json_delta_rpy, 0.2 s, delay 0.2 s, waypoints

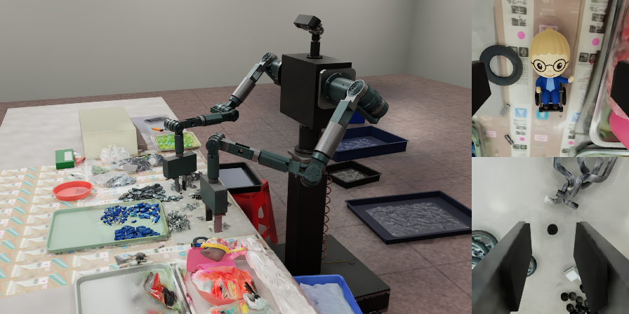R 570 -128 29, 0 0 -100, -94 -34 0, 28. L 575 374 108, 1 0 -100, -4 100 0, 79. Camera 993 1737 871, -32 -88 -34, -94 35 0

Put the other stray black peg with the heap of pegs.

{"right": {"position": {"x": -1.8, "y": 2.0, "z": -5.1}, "rotation": {"roll": -0.1, "pitch": 0.2, "yaw": 0.6}}, "left": {"position": {"x": -1.0, "y": 0.0, "z": -3.0}, "rotation": {"roll": 0.1, "pitch": 0.2, "yaw": -0.1}, "grip": 1.00}}
